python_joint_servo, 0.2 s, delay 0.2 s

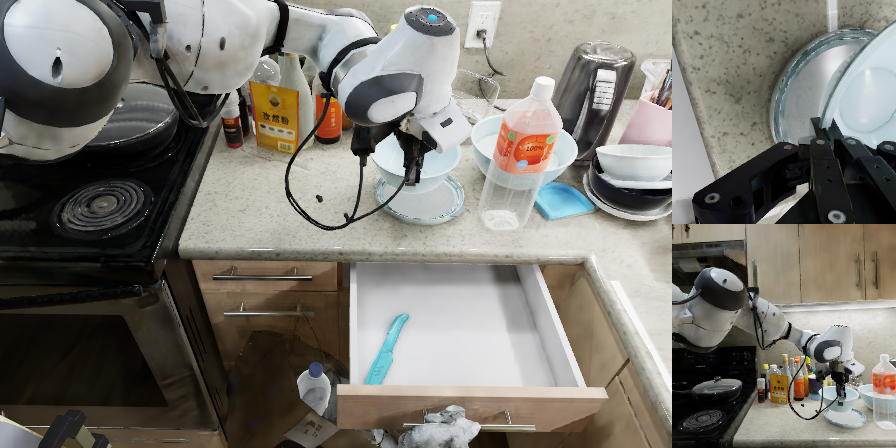R joints 12 56 -47 -77 58 125 31, 753 -251 104, 27 5 -96, 94 19 28, 5. Camera 33 -372 655, 68 26 -68, 35 -94 0
arm.servo_j([0.210, 0.980, -0.822, -1.347, 1.016, 2.186, 0.548])
arm.gripper.move(0.005)

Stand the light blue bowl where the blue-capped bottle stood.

arm.servo_j([0.232, 0.955, -0.842, -1.373, 0.994, 2.157, 0.558])
arm.gripper.move(0.000)
